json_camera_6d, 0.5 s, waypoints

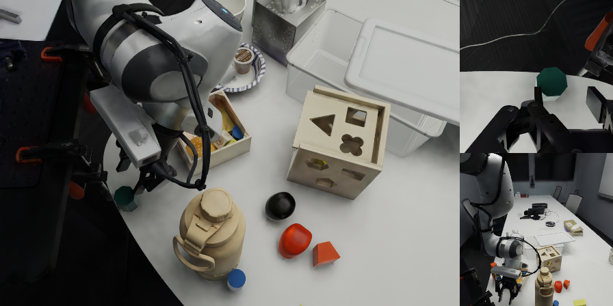R -182 47 644, -50 66 55, -60 -73 33, 53. Camera 663, 1 -46 -89
{"arm": {"position": [-0.182, 0.047, 0.644], "rotation": [-0.624, 0.165, -0.764, -0.597, -0.731, 0.330], "gripper": 0.053}}

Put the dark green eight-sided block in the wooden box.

{"arm": {"position": [-0.179, 0.057, 0.647], "rotation": [-0.625, 0.142, -0.768, -0.602, -0.714, 0.357], "gripper": 0.053}}
